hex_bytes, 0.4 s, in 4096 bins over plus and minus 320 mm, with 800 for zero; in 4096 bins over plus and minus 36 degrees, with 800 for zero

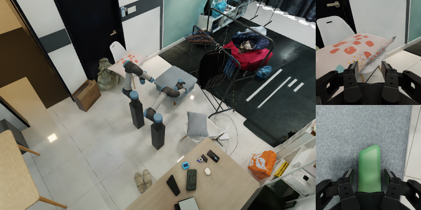R 393 2322 2059, 14 97 21, 82 1 -57, 54. L -289 2029 2154, -22 25 94, 97 17 18, 43. Camera 2728, 0 80 60, 100 0 0

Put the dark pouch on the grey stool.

8297FD7648008008001D48008008008008008007F5
